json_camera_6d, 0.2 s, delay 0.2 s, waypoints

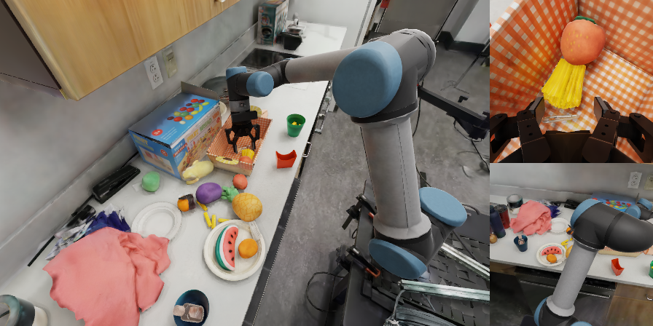R -1 -58 924, 10 91 40, -97 18 -15, 60. Camera 685, 0 -67 -74
{"arm": {"position": [-0.001, -0.058, 0.924], "rotation": [0.212, 0.374, -0.903, -0.972, 0.177, -0.154], "gripper": 0.060}}

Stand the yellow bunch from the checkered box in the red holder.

{"arm": {"position": [-0.010, -0.057, 0.922], "rotation": [0.223, 0.378, -0.898, -0.969, 0.184, -0.163], "gripper": 0.060}}
